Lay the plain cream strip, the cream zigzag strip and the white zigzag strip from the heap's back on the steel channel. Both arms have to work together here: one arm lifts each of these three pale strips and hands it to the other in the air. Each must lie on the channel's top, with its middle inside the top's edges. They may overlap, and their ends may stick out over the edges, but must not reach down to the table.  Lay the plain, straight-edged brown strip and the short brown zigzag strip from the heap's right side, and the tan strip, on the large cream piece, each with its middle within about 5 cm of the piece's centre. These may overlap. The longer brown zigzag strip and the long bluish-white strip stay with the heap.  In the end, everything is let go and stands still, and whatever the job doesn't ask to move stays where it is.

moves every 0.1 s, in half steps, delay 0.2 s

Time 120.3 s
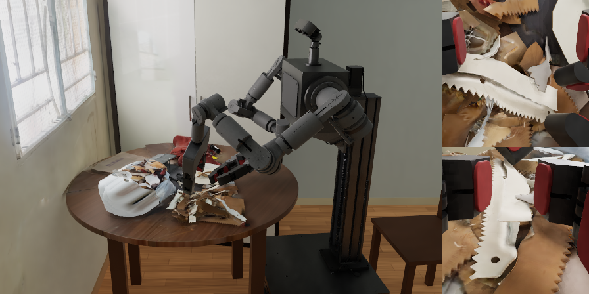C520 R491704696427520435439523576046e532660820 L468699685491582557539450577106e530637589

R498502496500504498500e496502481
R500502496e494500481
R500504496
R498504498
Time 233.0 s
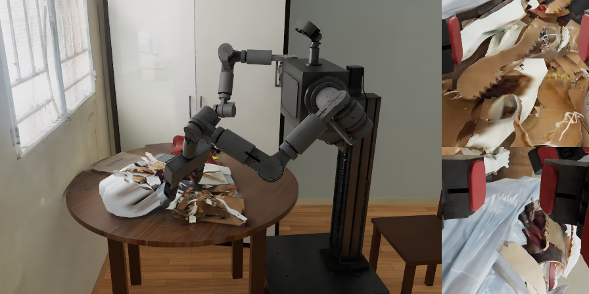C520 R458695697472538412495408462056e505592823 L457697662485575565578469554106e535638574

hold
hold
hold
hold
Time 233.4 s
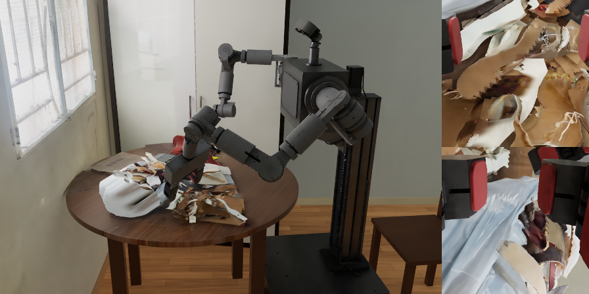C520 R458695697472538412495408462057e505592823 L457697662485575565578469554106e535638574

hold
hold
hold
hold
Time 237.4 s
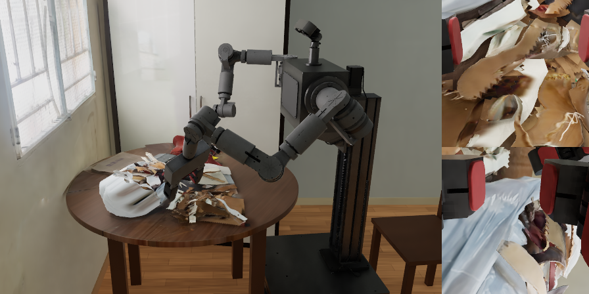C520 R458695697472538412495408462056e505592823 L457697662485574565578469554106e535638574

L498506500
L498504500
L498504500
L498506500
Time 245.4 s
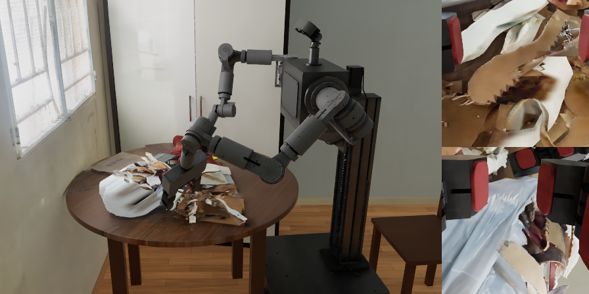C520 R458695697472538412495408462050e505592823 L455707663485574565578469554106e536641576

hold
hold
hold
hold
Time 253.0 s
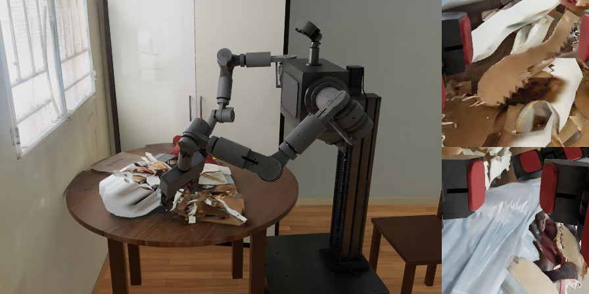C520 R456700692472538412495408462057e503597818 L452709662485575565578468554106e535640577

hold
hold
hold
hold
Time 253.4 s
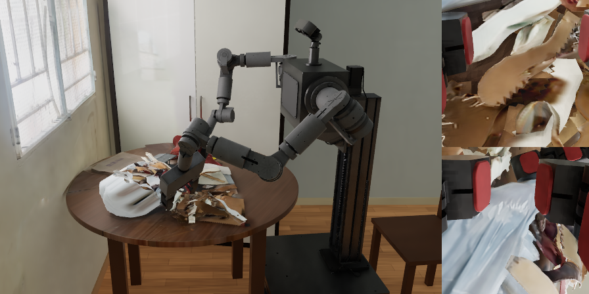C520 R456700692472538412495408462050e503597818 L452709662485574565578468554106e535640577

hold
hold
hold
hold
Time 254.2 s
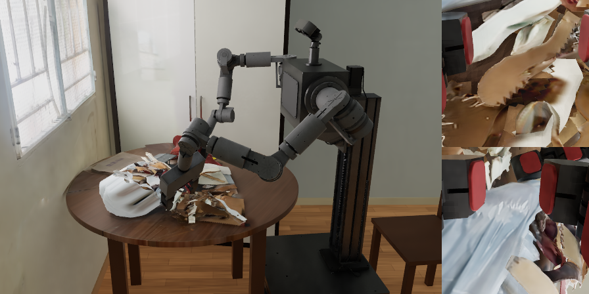C520 R456700692472538412495408462057e503597818 L452709662485574565578468554106e535640577

hold
hold
hold
hold
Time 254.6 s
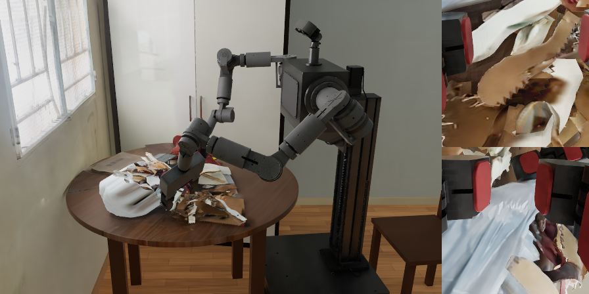C520 R456700692471538412495408462049e503597818 L452709662485574565578468554106e535640577

hold
hold
hold
hold
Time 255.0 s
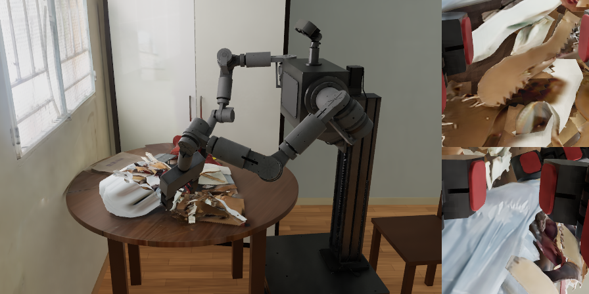C520 R456700692472538412495408462054e503597818 L452709662485574565578468554106e535640577

hold
hold
hold
hold
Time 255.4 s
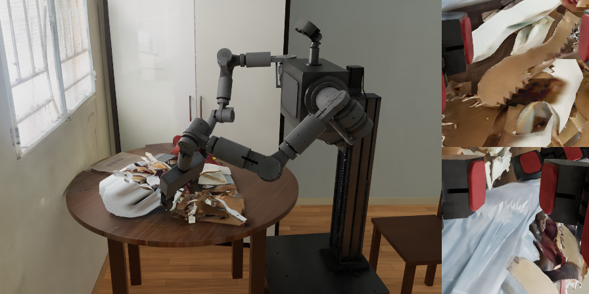C520 R456700692472538412495408462057e503597818 L452709662485574565578469554106e535640577

hold
hold
hold
hold
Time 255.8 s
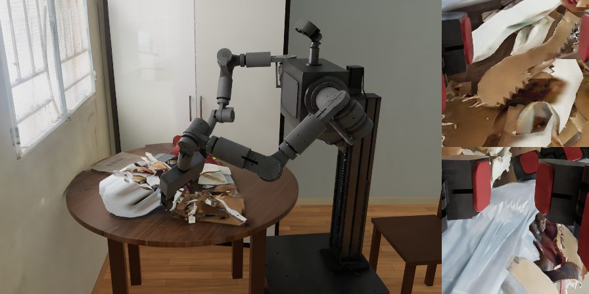C520 R456700692472538412495408462049e503597818 L452709662485574565578469554106e535640577

hold
hold
hold
hold
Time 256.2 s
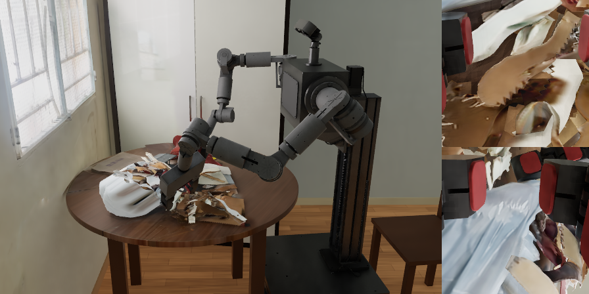C520 R456700692472538412495408462054e503597818 L452709662485574565578469554106e535640577

hold
hold
hold
hold
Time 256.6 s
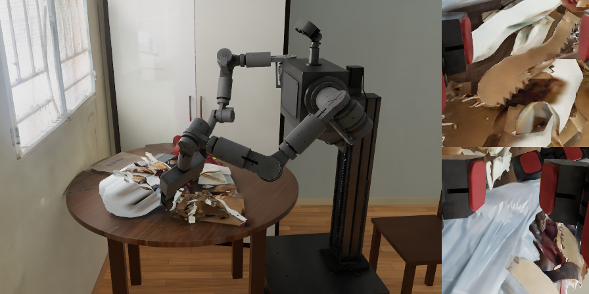C520 R456700692472538412495408462057e503597818 L452709662485574565578469554106e535640577

hold
hold
hold
hold
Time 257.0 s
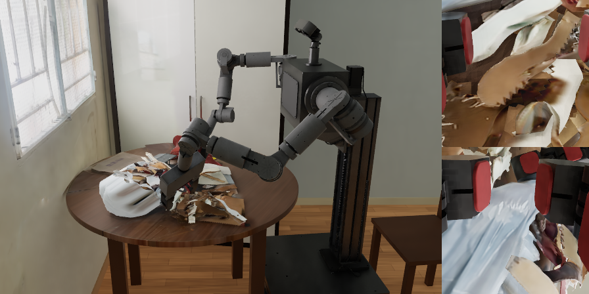C520 R456700692472538412495408462049e503597818 L452709662485574565578469554106e535640577

hold
hold
hold
hold
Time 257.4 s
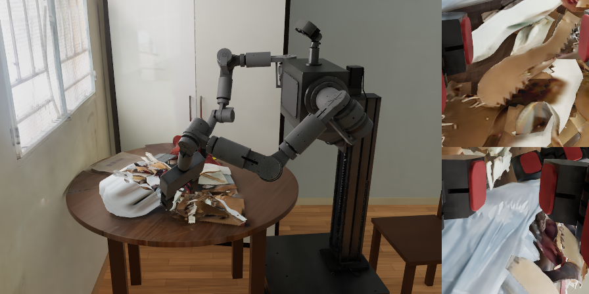C520 R456700692472538412495408462052e503597818 L452709662485574565578469554106e535640577

hold
hold
hold
hold
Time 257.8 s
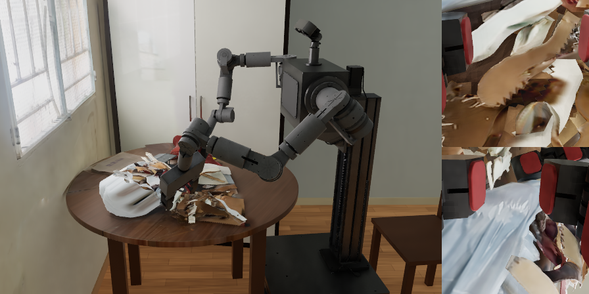C520 R456700692472538412495408462057e503597818 L452709662485574565578469554106e535640577

hold
hold
hold
hold
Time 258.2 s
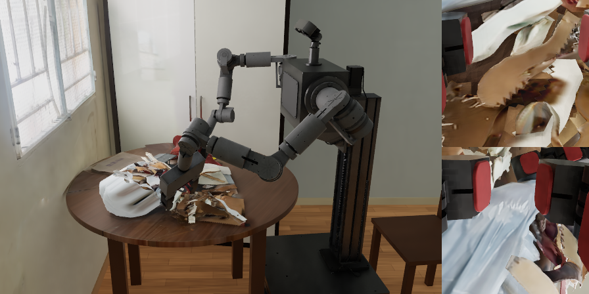C520 R456700692472538412495408462050e503597818 L452709662485574565578469554106e535640577

hold
hold
hold
hold
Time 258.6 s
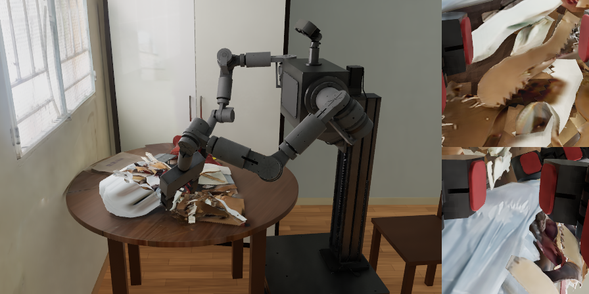C520 R456700692472538412495408462054e503597818 L452709662485574565578469554106e535640577

hold
hold
hold
hold
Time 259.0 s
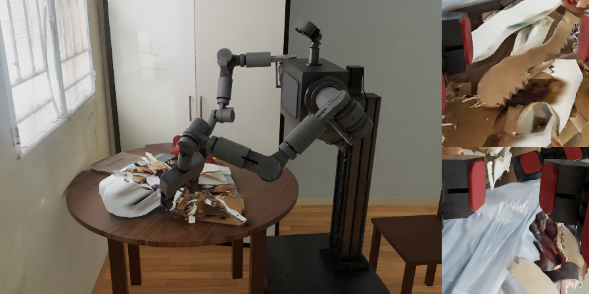C520 R456700692472538412495408462057e503597818 L452709662485574565578469554106e535640577

hold
hold
hold
hold
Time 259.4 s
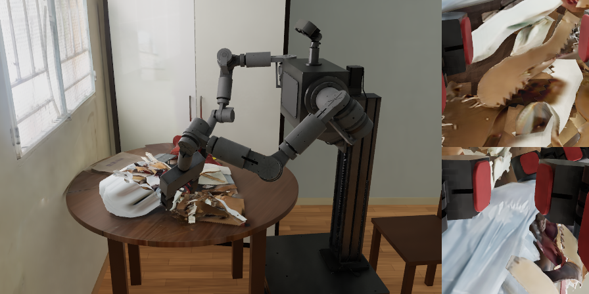C520 R456700692472538412495408462049e503597818 L452709662485574565578469554106e535640577

hold
hold
hold
R500500498
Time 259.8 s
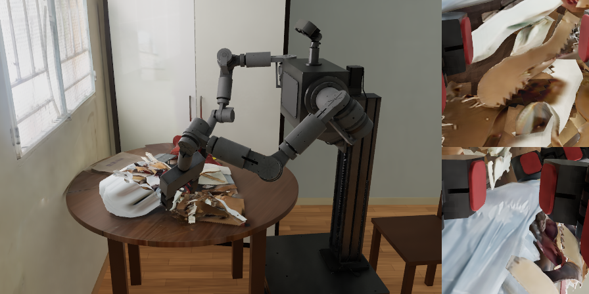C520 R456700692472538412495408462052e503597818 L452709662485574565578469554106e535640577

R500502496
R498502496
R498502496
R498502496
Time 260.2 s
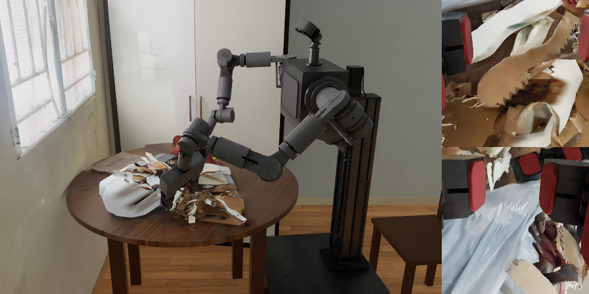C520 R457700691472537412495408462057e503598818 L452709662485574565578469554106e535640577

R500502496
R500502496
R498502496
R498502496
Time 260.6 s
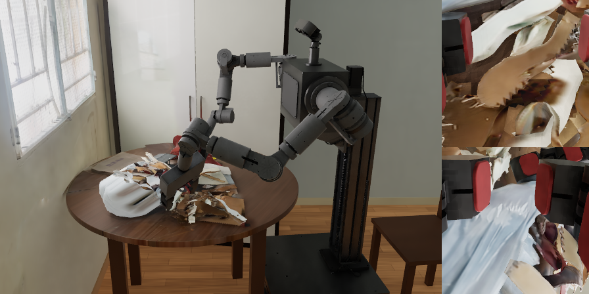C520 R456701690472538412496408462050e503598817 L452709662485574565578469554106e535640577

R498502496
R498504496
R498504496
R498502496
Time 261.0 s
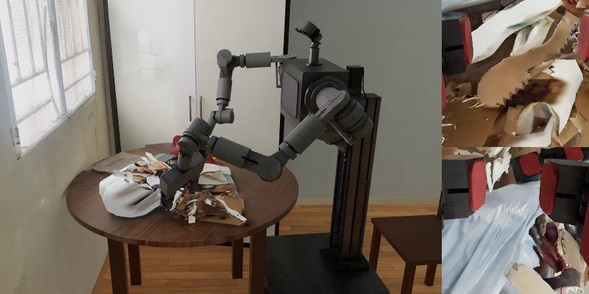C520 R456701690472537412496408462055e503599816 L452709662485574565578469554106e535640577

R501502494
R500502496
R498502498
R498502496
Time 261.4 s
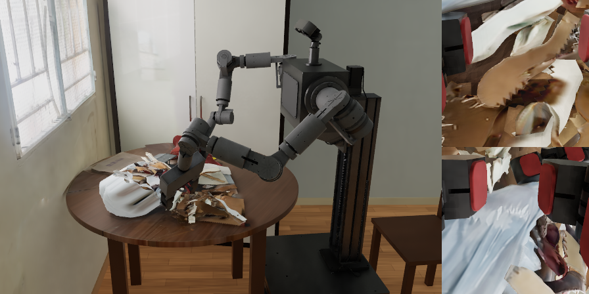C520 R456701689472537412495408462056e503599816 L452709662485574565578469554106e535640577

R500504496
R500504496
R498504496
R498502496
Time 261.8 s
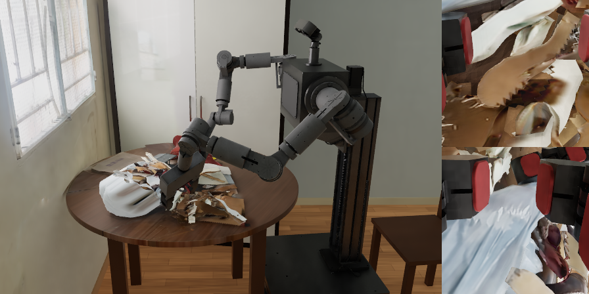C520 R455702688472538412495408462048e503600815 L452709662485574565578469554106e535640577

R500502496
R500504496
R498504496
R498502496
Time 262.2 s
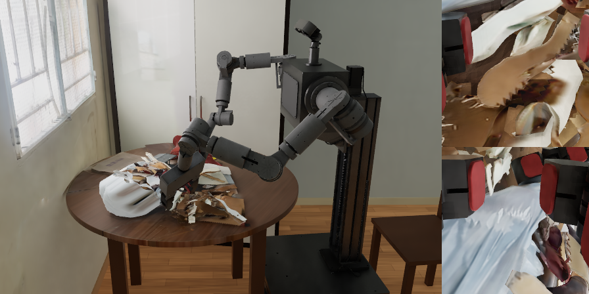C520 R455702687472538412496408462057e503600814 L452709662485574565578469554106e535640577

R500502496
R500504498
R500506498
R500504498
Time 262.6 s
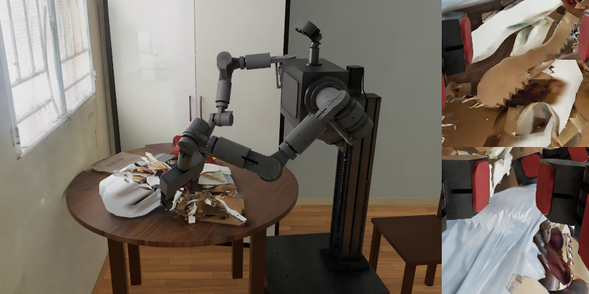C520 R455703687472537412496408462051e503601814 L452709662485574565578469554106e535640577

R500504498
R500504498
R500500500
R500500500
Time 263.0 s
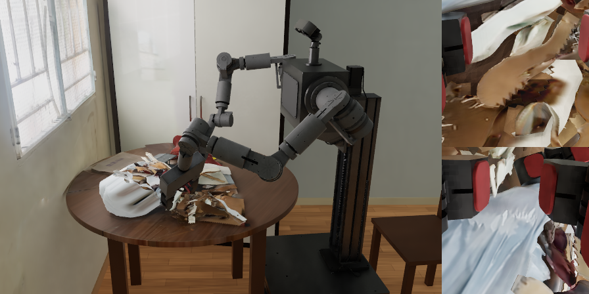C520 R455704686471538412495408462054e503602814 L452709662485574565578469554106e535640577

R500500500
R502498502
R502498504
hold
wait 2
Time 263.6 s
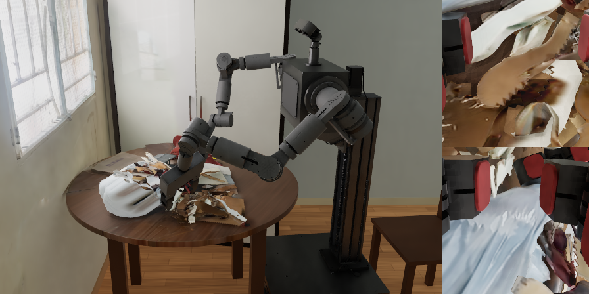C520 R455704686472537412495407462054e503602813 L452709662485574565578469554106e535640577

hold
R500498498
R500496496
R500496498
R500498498
R498498498
R498498498
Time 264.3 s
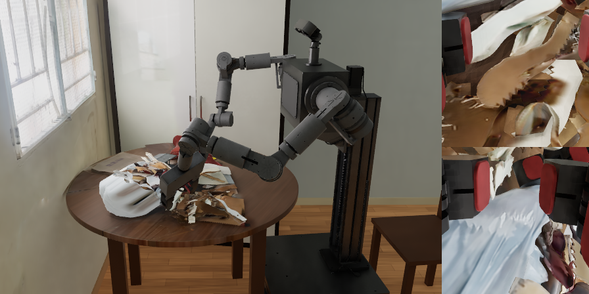C520 R455703686472538412495408462054e503601813 L452709662485574565578469554106e535640577

R498496496
R498496496
R498496498502500498500
R500498498
R498496496
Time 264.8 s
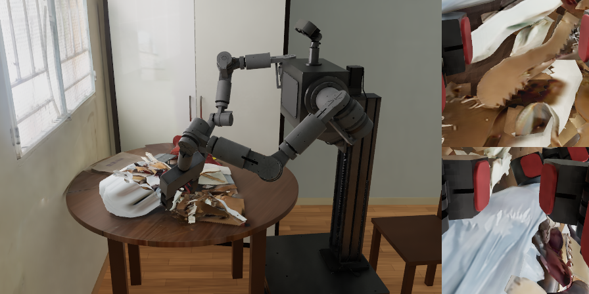C520 R455703686472538412495408462054e503601813 L452709662485574565578469554106e535640577

hold
R498498498
R498498498502500500500
R498498496
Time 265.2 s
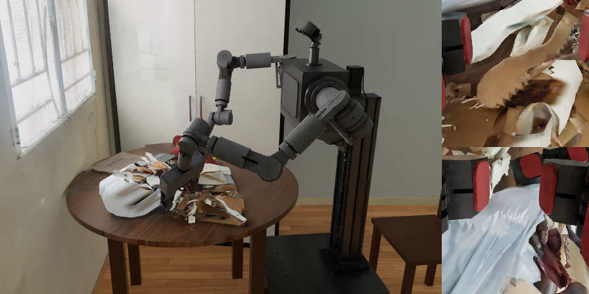C520 R454702685472539412495408461054e502599813 L452708663485574565578469554106e535640577

R498496496
R498498496502500498500
R498498496
R500498496
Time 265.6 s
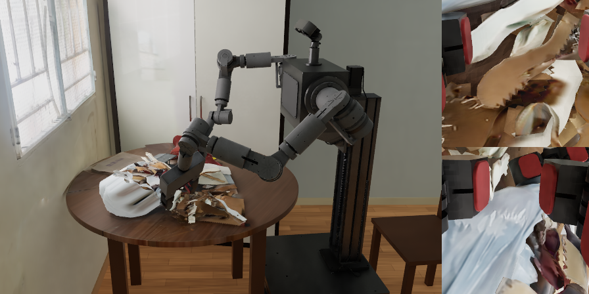C520 R454702684472540413494409460054e502598812 L452708663485574565578469554106e535640577

R498498498
R498500496502500500500
R498500496
R496498496502500498500
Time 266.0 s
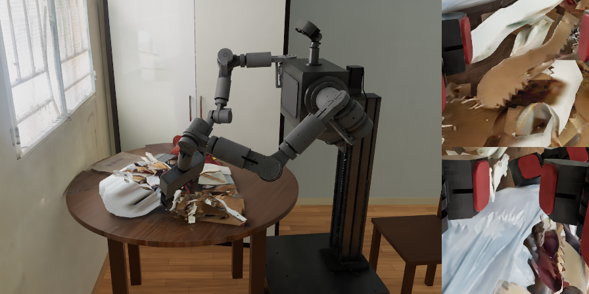C520 R454702684472541413494409459054e502597811 L452708663485574565578469554106e535640577

R498500496
R498500496504500500500
R498500496
R498498496
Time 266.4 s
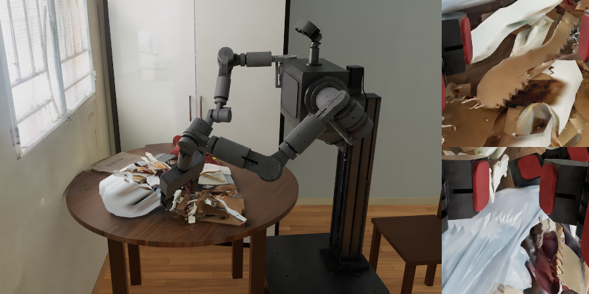C520 R454701683473543414493410457054e502596810 L452708663485574565578469554106e535640577

R498500496502500498495
R499500494502500498495
R499500494
R498500496502500500500
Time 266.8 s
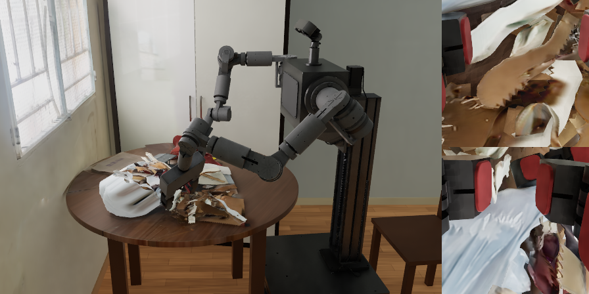C520 R453702682473544415493411456049e502594809 L452708663485574565578469554106e535640577

R498500496
R498500496
R498500496502500498500
R498502496
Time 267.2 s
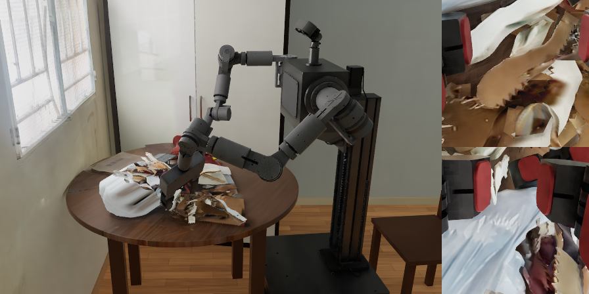C520 R453701680473545415493411455049e502593807 L452708663485574565578469554106e535640577

R498500496
R498500496502500500500
R498502496
R499500494502500498500
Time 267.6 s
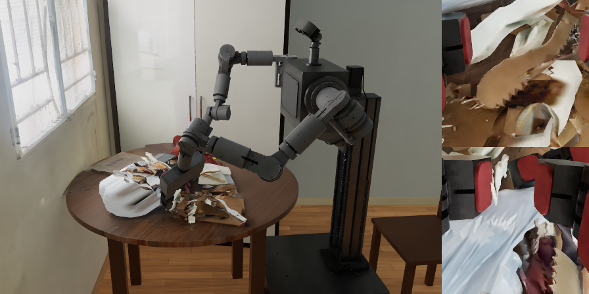C520 R453701680473546416492412454047e502592806 L452708663485574565578469554106e535640577

R499500494
R498502496502500500500
R498500496
R498500496502500500500
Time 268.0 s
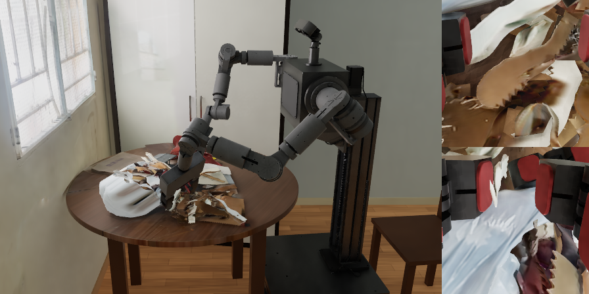C520 R452701679473548416492412453048e502592805 L452708663485574565578469554106e535640577

R498502496
R498502496504500498500
R498502496
R498500496502500500494
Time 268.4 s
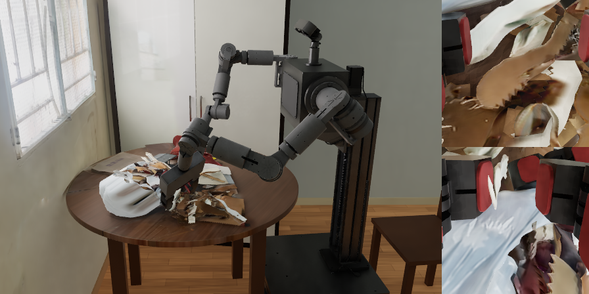C520 R452702678474550417491413451048e503591804 L452708663485574565578469554106e535640577

R500502496
R498502496
R498500496
R498500496502500498500
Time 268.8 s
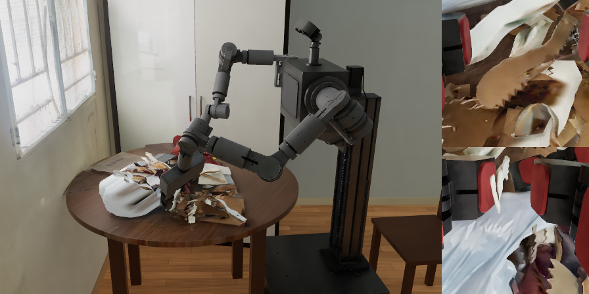C520 R452702677474550418491414450042e503590802 L452708663485574565578469554106e535640577

R498502496
hold
hold
hold
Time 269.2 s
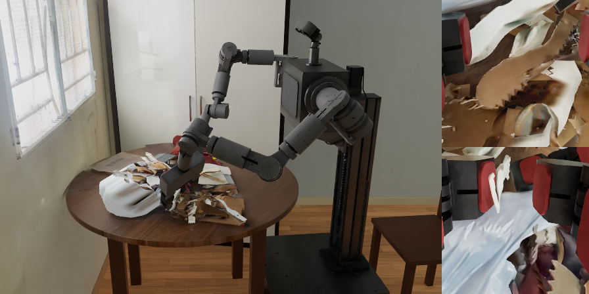C520 R451702676474551418490414449043e503590801 L452708663485574565578469554106e535640577

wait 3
R495502489504500498500
R492504483508500499500 L500500500
R492506479508500497493
R492508479508500497493
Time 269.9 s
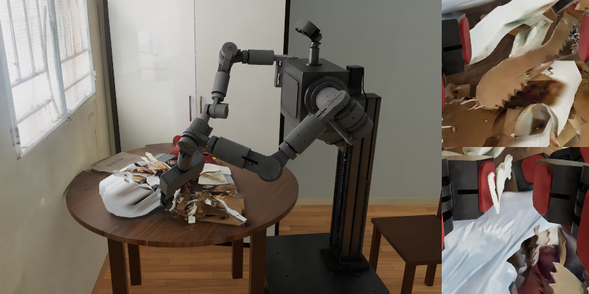C520 R451703675474553420490416447045e503589800 L452708663485574565578469554106e535640577

R495506487506498499466
R500502496502500500469
R500500496
R498500498
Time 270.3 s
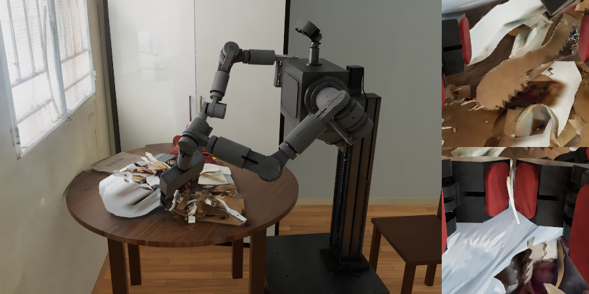C520 R450704671476558422488418443006e503589795 L452708663484574566579469553106e535640577

R500502496 L502496496
R498502496 L505490492
R496500498 L507484491
R498498498e499508508 L507480489
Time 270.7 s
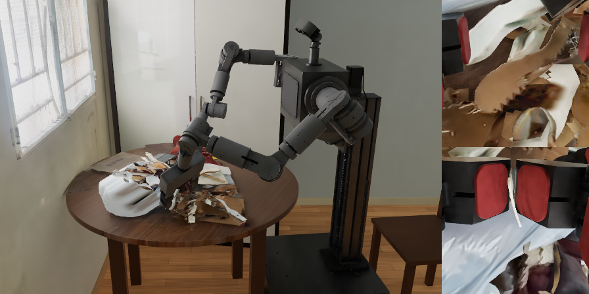C520 R450704671475557422489418443003e503589795 L452707663484574566579469553106e535640577

R500496500 L507478489
R500494502 L505476488
R500492502 L505476488
R500494500 L505482492
